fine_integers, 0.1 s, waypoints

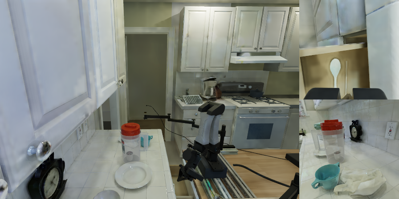R 241 83 148, 53 22 -82, 85 -12 52, 0. Camera 464 861 871, -6 -96 -26, -100 6 0
24138,8335,14833,20388,19269,8350,0

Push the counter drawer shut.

21999,7808,17073,21090,19204,6303,0
